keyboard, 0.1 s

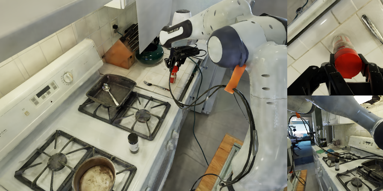R 184 680 885, 0 100 0, -92 0 -40, 45. Camera 783, 0 71 70, 100 0 0

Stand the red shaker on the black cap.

> a2 r13 s4 x40
